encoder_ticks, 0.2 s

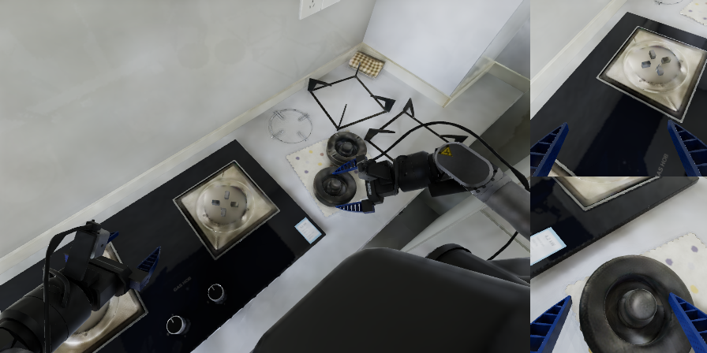R joints 35 -59 -28 -106 65 -57 6, 286 -385 32, 56 53 -64, 76 -64 14, 97. L joints -33 64 -13 -116 -94 -61 -72, 439 117 165, 41 -67 -62, -85 -53 0, 97. Camera 138 11 741, 39 -32 -87, -63 -77 0
2443,1378,1729,839,2791,1400,2118,97,1667,2776,1902,728,983,1354,1225,97

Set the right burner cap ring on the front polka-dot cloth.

2461,1366,1696,821,2780,1389,2138,98,1667,2776,1902,728,983,1354,1225,98
